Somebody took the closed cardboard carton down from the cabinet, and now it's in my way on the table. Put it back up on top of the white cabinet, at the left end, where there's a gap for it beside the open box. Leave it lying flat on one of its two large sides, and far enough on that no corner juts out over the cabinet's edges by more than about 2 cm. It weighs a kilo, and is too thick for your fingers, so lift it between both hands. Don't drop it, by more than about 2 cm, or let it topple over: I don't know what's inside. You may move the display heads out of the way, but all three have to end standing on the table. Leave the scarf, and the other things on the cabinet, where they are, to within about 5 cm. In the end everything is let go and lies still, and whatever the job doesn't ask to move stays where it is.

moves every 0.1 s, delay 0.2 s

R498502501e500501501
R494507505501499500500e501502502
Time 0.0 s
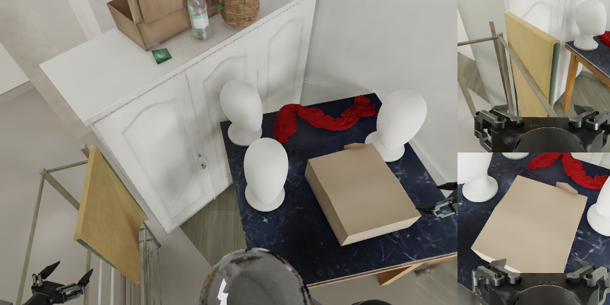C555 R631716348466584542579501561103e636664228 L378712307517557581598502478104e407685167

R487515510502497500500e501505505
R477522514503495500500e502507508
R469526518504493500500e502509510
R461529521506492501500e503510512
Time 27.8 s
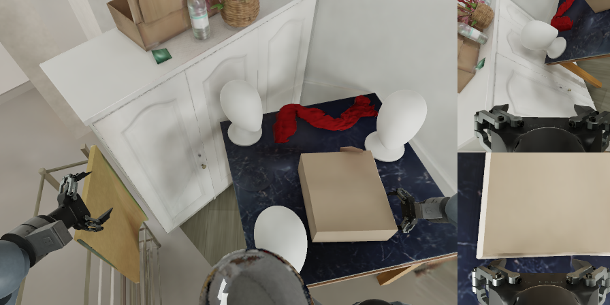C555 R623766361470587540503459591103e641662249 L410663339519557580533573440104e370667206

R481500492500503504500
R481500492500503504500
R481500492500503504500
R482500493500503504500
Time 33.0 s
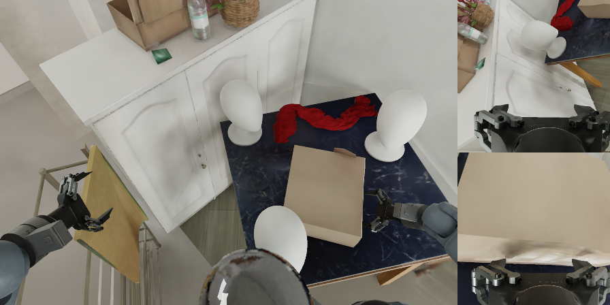C555 R601766365459577549530460587104e641663250 L410663339519557580533573440104e370667206

R485500507
R485500506501499501500
R485500506
R486500506500499501500
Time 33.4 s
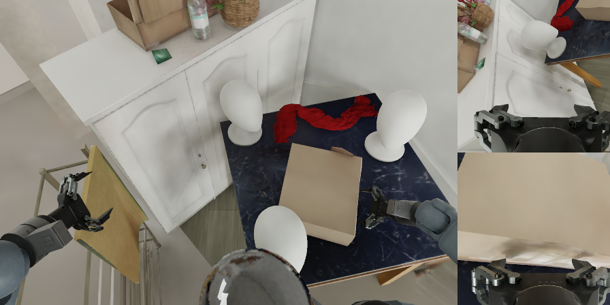C555 R597766368458576550530460587104e641663253 L410663339519557580533573440104e370667206

R485500506
R485500506
R485500505500499501500
R485500505
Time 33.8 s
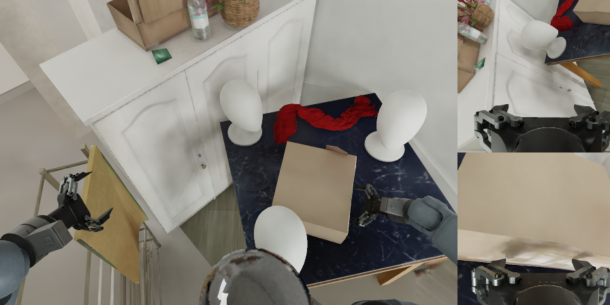C555 R592766371457575550530460587104e641663257 L410663339519557580533573440104e370667206

R486500505501499501500
R485500505
R485500505
R484500506500499501500
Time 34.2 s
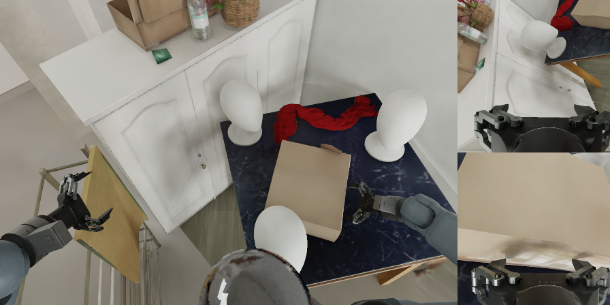C555 R587766373455574550530460586104e641662261 L410663339519557580533573440104e370667206

R485500506
R486501505500499501500
R486501505
R486501505500499501500
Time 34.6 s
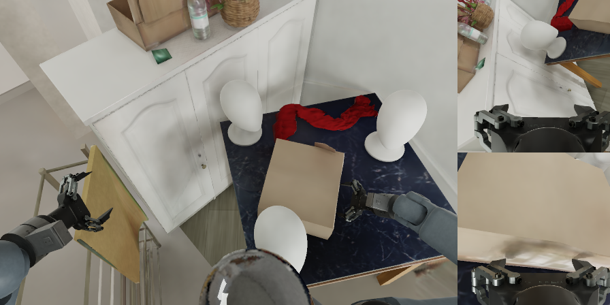C555 R581765375454573550530460587104e641662265 L410663339519557580533573440104e370667206

R487501504
R490501503
R492502502500499500500
R498500500
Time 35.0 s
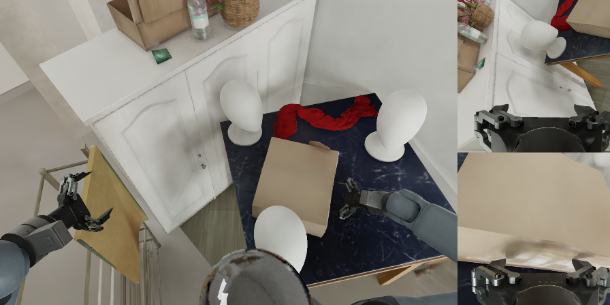C555 R577765378453572550530460587104e641661269 L410663339519557580533573440104e370667206

R504499498
R508498498
R510497500
R509498501
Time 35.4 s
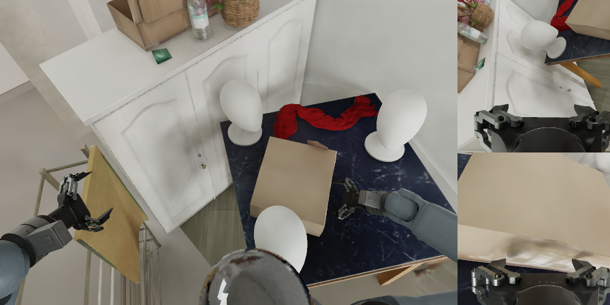C555 R575765377451572549529461587104e640661269 L410663339519557580533573440104e370667206

R512494500506500496500
R517489499510500493500
R512489497509500494500
R507489499509499495500
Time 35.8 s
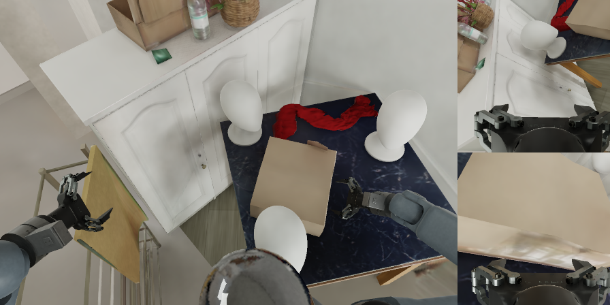C555 R579763377454571553527455585104e641662265 L410663339519557580533573440104e370667206

R504494500505500497500
R503499500
R503501501
R503501502
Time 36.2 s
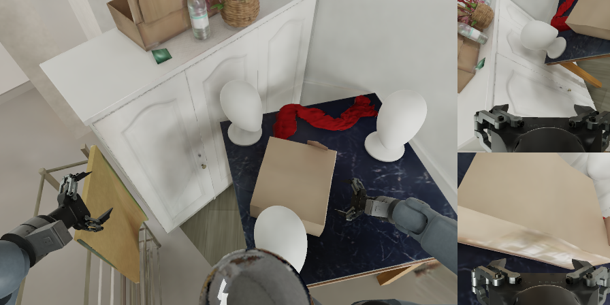C555 R581759376457569559524446581104e641663258 L410663339519557580533573440104e370667206

R503501502
R503501501
R503501500
R502501500
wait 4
R502500501e500500499
R508501502502500498500e500501496
R516501503504501495500e500503491
R524501504506502493500e500504486
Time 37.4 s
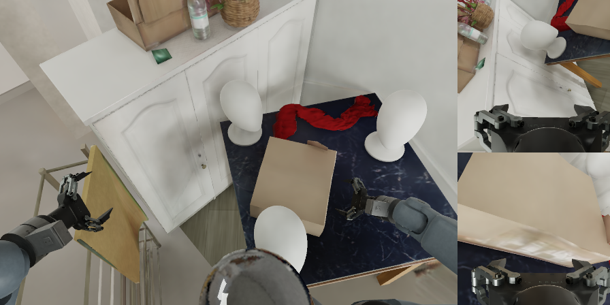C555 R583759376459569559523445580104e641663257 L410663339519557580533573440104e370667206

R529500505509502492500e500506482
R533499504510503491500e499509479
R535499503511503490500e498512477
R534497504512502489500e497515476
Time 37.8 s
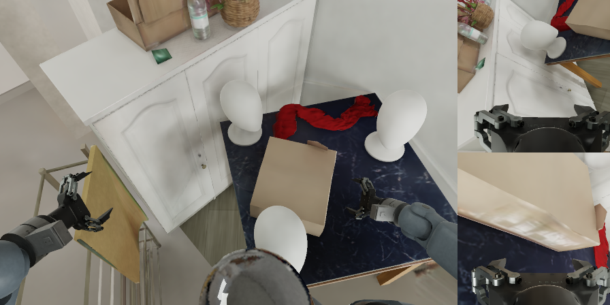C555 R594760378468567567518434573104e641665252 L410663339519557580533573440104e370667206

R531498502513502488500e496518475
R528496502514501488500e494521474
R520497500514500489500e493524474
R514495500514500489500e491526476
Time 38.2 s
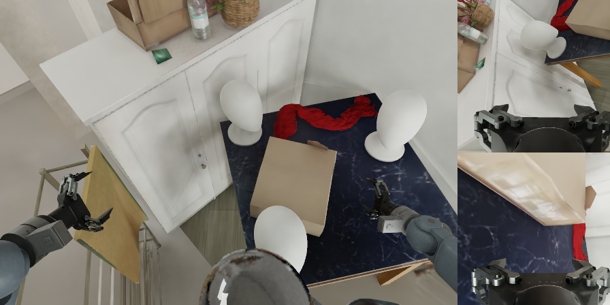C555 R608758379482558579505420560104e639671242 L410663339519557580533573440104e370667206

R506496499514499489500e489529477
R495494499515497490500e487531479
R485494499515496491500e486532481
R478494499514495492500e484532484
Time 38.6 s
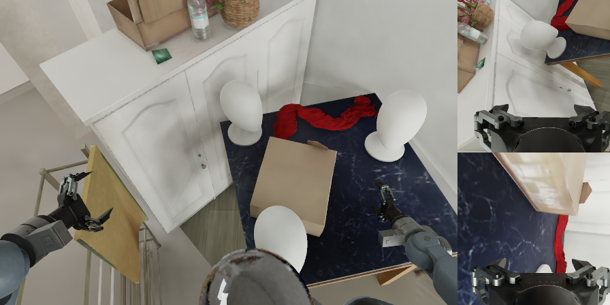C555 R613756378490543590488410542104e635682232 L410663339519557580533573440104e370667206

R471493499514494494500e484532487
R467491500514494494500e483532490
R464492500513494495500e483530492
R462491500512494496500e483528495
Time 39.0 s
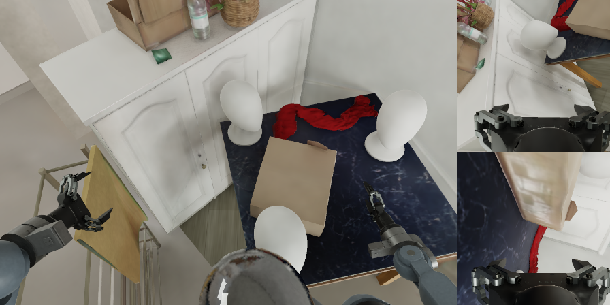C555 R604753378487525596472406521104e628694226 L410663339519557580533573440104e370667206

R463491499511494497500e485525497
R465491499510495497500e486521498
R471493499507496498500e489517499
R477494499505497499500e491513500
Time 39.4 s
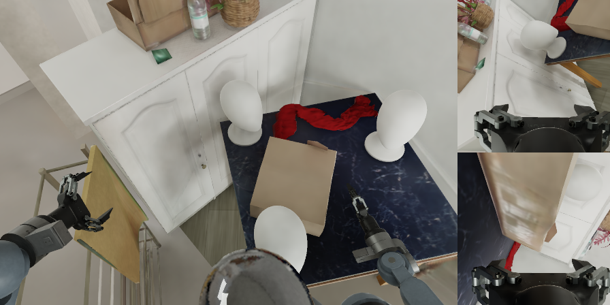C555 R589750378480510597464407502104e622705224 L410663339519557580533573440104e370667206

R484495500504498500500e495508501
R492497500e498504501
R497499501
hold
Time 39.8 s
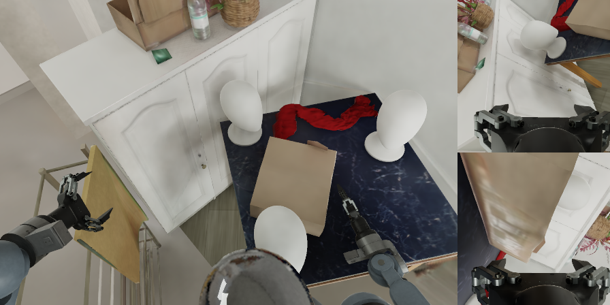C555 R582748377477504597462408495104e619709223 L410663339519557580533573440104e370667206

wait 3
L500501502e499500502
L500501509e497498507
L500502520501500499500e494496513
L500504530502501499500e492496519
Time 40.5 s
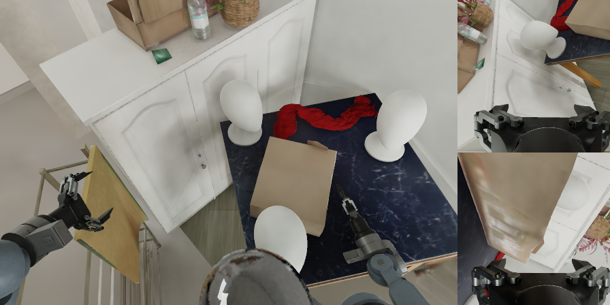C555 R581748378477504597462408494104e619710224 L410663339519557580533573440104e370667207

L500509539503502499500e490495525
L501513547503502499500e489494531
L503517554503501499500e489492538
L506522560503501500500e489491544
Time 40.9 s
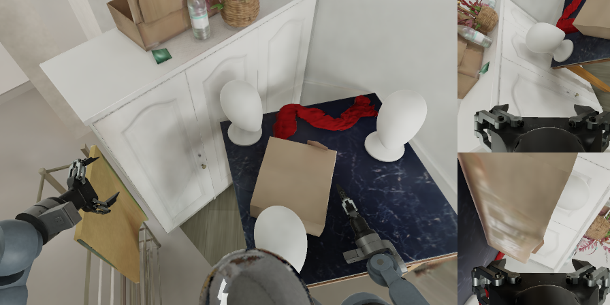C555 R581748378477504597462408494104e619710224 L411665353521553582533575443104e367665216

L510530563503502501500e491491548
L514539566503502502500e494492553
L518547566503502503500e497492557
L523553564503503505500e502492560
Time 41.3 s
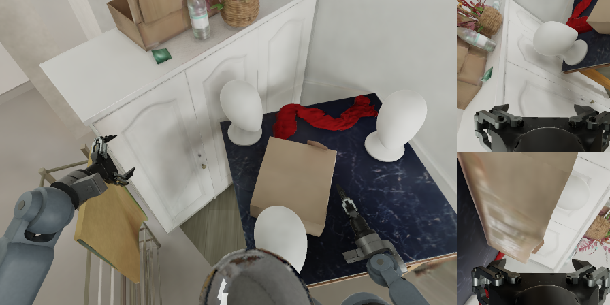C555 R581748378477504597462408494104e619710224 L416674379523548585531579447104e364662235

L527558561503503507500e506493563
L531562555504504508500e511495564
L536563549506505509500e517496563
L540565542506507511500e522497563
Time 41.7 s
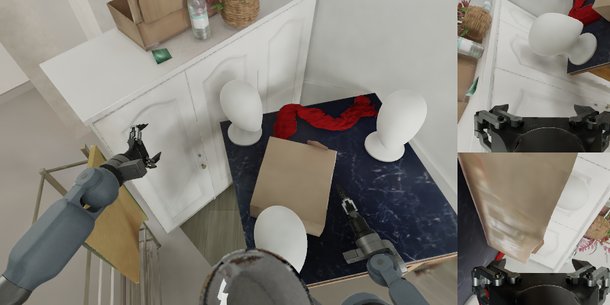C555 R581748378477504597462408494104e619710224 L429695405523544587522585451104e366659261

L545562535507509512500e527499562
L547558528509510512500e532500559
L549554519510512512500e536501555
L552548512511514512500e539502551
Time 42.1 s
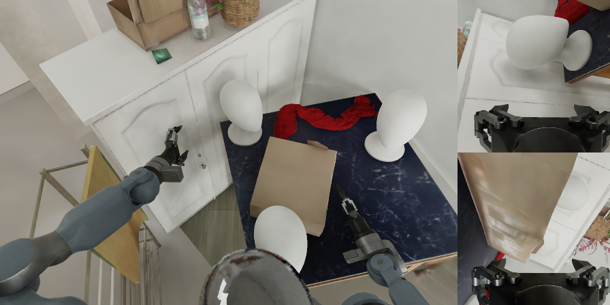C555 R581748378477504597462408494104e619710224 L449719421528536589503592461104e377657286

L553541506512515512500e541503546
L554535499512517511500e542504541
L553529493511518509500e542504536
L550524490511517508500e542504531
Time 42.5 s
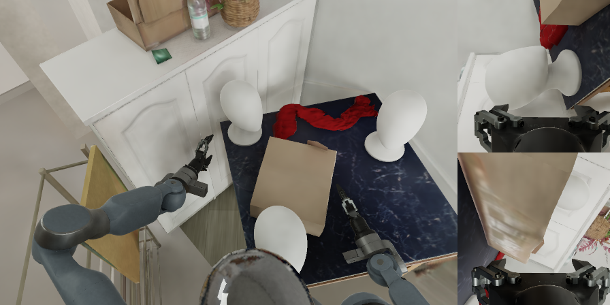C555 R581748378477504597462408494104e619710224 L473737424542525587482596481104e394658306

L549519486511517507500e541504527
L545516483509517505500e537505522
L539511483508516504500e533504517
L533508484507513504500e528503513
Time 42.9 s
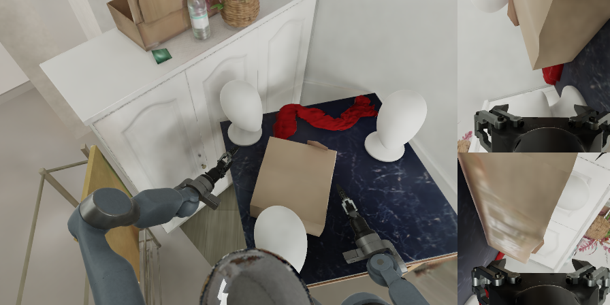C555 R581748378477504597462408494104e619710224 L495745418562516577471596503104e411660318

L526506486506511503500e523503510
L519505489504508501500e517503507
L509504494502504501500e510502504
L503502498e503500501
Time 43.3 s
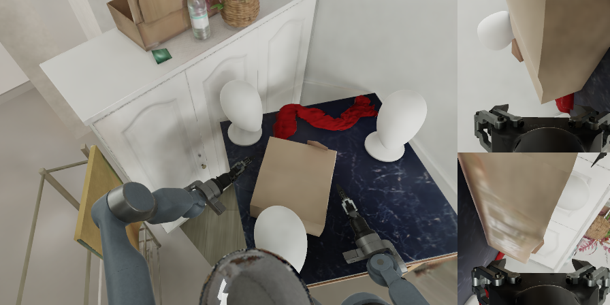C555 R581748378477504597462408494104e619710224 L508748411575512565470594518104e423661323

hold
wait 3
R497500501500500500492 L503500499500500500492
R493500502500500500492 L506500498500500500492
R490499503500500500494 L511501497500500500494e492507497
